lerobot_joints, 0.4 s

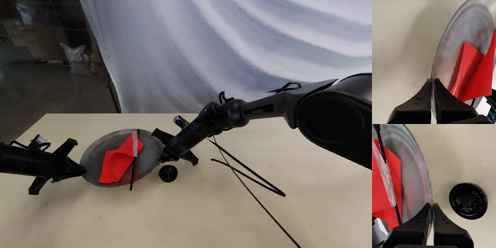R joints 30 121 -77 55 36 1, 355 45 81, 12 62 -77, -15 -76 -63, 3. L joints 24 95 -38 -62 46 35, 303 279 85, 40 -50 -77, 48 -61 64, 3. Camera -6 -12 484, 80 -3 -60, -2 -100 2
{"right_j1.pos": 30.1, "right_j2.pos": 121.1, "right_j3.pos": -77.2, "right_j4.pos": 54.8, "right_j5.pos": 36.3, "right_j6.pos": 0.9, "right_grip.pos": 3, "left_j1.pos": 24.0, "left_j2.pos": 95.0, "left_j3.pos": -37.6, "left_j4.pos": -62.3, "left_j5.pos": 46.2, "left_j6.pos": 34.7, "left_grip.pos": 3}

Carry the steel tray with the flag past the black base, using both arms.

{"right_j1.pos": 37.3, "right_j2.pos": 128.7, "right_j3.pos": -92.4, "right_j4.pos": 48.5, "right_j5.pos": 37.0, "right_j6.pos": 11.7, "right_grip.pos": 0, "left_j1.pos": 38.5, "left_j2.pos": 99.2, "left_j3.pos": -42.2, "left_j4.pos": -56.0, "left_j5.pos": 53.8, "left_j6.pos": 40.8, "left_grip.pos": 0}
